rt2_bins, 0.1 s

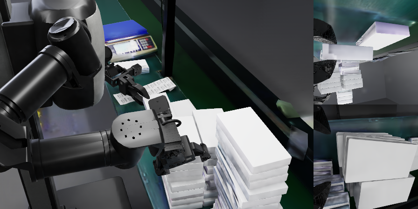R 248 -386 227, 38 39 -84, 93 -17 34, 92. L 300 187 75, 46 -88 -15, -1 -17 98, 30. Camera -41 -1039 926, 25 79 -57, 95 -30 0

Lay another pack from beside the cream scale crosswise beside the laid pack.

0 128 128 128 128 128 128 1 128 128 124 128 128 128 209
